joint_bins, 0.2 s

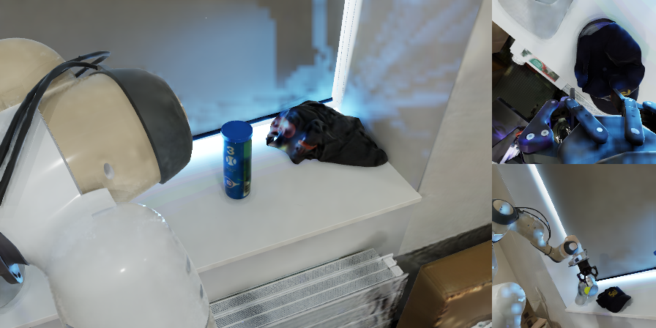R joints 40 14 -21 -123 6 134 145, 524 184 158, -3 -1 -100, 76 -65 -1, 62. Camera -185 1 907, 73 -19 -66, -25 -97 0

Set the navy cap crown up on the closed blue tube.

129 128 129 127 130 130 131 179
